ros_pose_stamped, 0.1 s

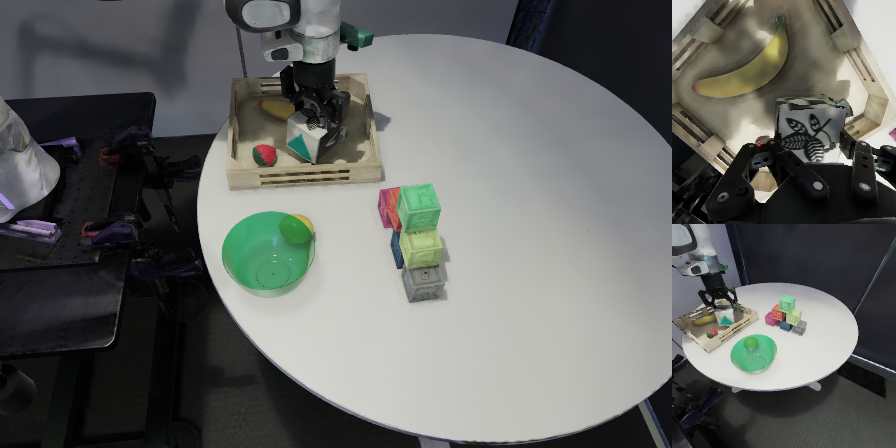R 542 90 90, -1 1 -100, 76 -65 -1, 72. Camera 503 -663 783, 6 59 -80, 100 -10 1
pose: {position: {x: 0.5417, y: 0.0905, z: 0.0899}, orientation: {x: -0.908, y: -0.420, z: 0.002, w: 0.005}}
gripper: {position: 0.0723}

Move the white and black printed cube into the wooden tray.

pose: {position: {x: 0.5522, y: 0.0932, z: 0.0789}, orientation: {x: -0.912, y: -0.409, z: -0.001, w: 0.002}}
gripper: {position: 0.0323}
